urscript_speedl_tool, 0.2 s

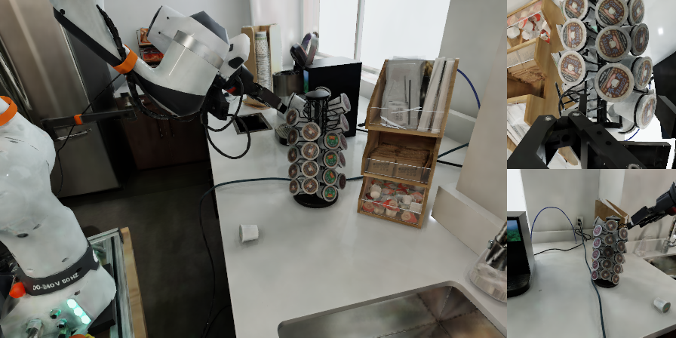R 41 231 742, 68 65 34, -45 0 89, 69. Camera 561, -4 49 87, 100 9 0

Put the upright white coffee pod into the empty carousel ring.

halt
